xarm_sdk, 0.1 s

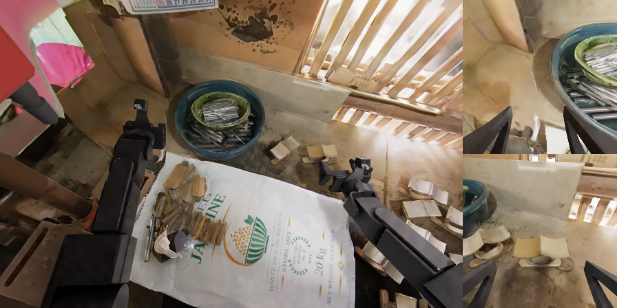R 525 -321 137, 95 5 -31, 6 -100 0, 98. L 613 265 214, 85 6 -52, -1 -99 -13, 57. Base. Camera 218 24 726, 50 -1 -87, 0 -100 1
right.set_servo_cartesian([525.4, -320.6, 137.1, 179.6, -71.9, 3.7])
right.set_gripper_position(836)
left.set_servo_cartesian([612.6, 264.6, 214.4, -166.2, -57.7, -12.0])
left.set_gripper_position(484)
base.move(0.0, 0.0, 0.0)

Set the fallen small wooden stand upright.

finish()
